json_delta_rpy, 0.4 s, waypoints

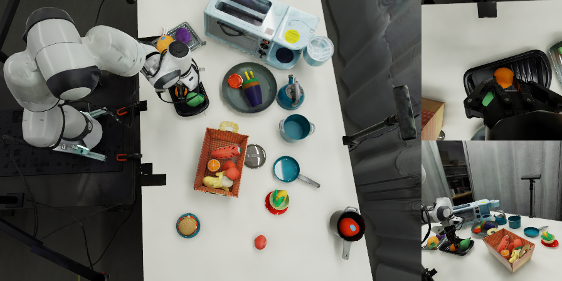R 410 182 38, -8 -2 -100, -3 100 -2, 47. Camera 518 -342 1285, 1 23 -97, 100 -4 0

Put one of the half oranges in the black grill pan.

{"arm": {"position": {"x": 4.7, "y": 2.4, "z": -4.7}, "rotation": {"roll": 0.0, "pitch": -0.7, "yaw": -0.3}, "grip": 0.07}}
